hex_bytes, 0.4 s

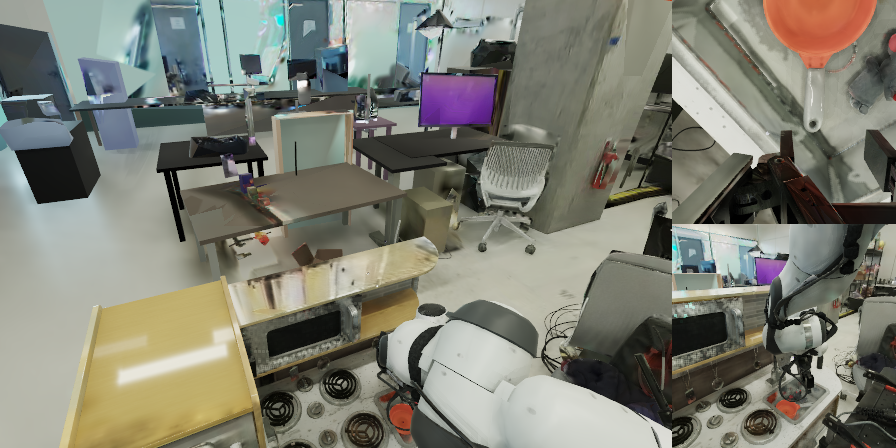R 286 938 663, 14 99 -4, 20 1 98, 50. Camera 991, 0 47 88, 100 0 0

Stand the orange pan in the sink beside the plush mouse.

done
